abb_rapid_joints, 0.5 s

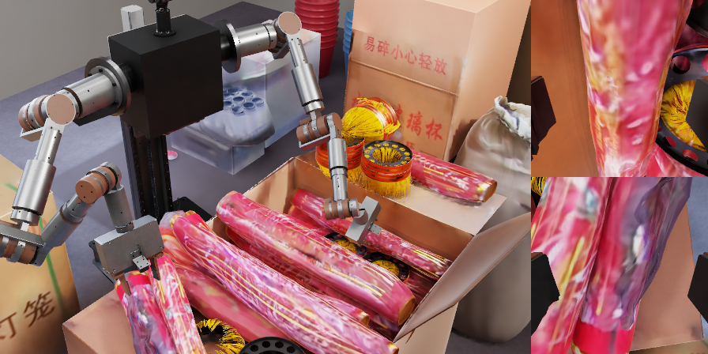R joints -62 44 99 -118 54 127 32, 468 -465 929, 28 0 -96, -7 -100 -2, 72. L joints -134 -96 145 -26 -21 100 -56, 503 372 655, -24 60 -76, 11 -76 -64, 72. Camera 1494 -998 1998, -61 56 -56, 67 74 0
T_ROB_R: MoveAbsJ [-61.8,43.6,99.1,-117.9,54.2,127.2,32.2], vmax, fine, tool0;
T_ROB_R: g_MoveTo 72.0;
T_ROB_L: MoveAbsJ [-134.5,-95.6,145.4,-25.9,-21.3,99.8,-55.8], vmax, fine, tool0;
T_ROB_L: g_MoveTo 71.8;

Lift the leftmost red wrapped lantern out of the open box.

T_ROB_L: MoveAbsJ [-130.7,-92.9,145.6,-29.9,-20.8,99.0,-56.5], vmax, fine, tool0;
